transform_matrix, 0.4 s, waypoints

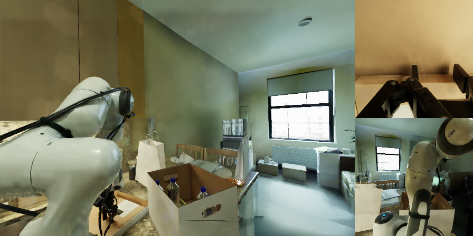R 309 415 22, 1 1 -100, -12 99 1, 53. Camera -80 -375 574, 80 60 0, 60 -80 -2
matrix: -0.992 -0.124 0.014 0.309 -0.124 0.992 0.011 0.415 -0.015 0.009 -1.000 0.022; gripper: 0.053

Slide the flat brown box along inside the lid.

matrix: -0.989 -0.151 -0.004 0.328 -0.151 0.989 -0.005 0.416 0.005 -0.004 -1.000 0.020
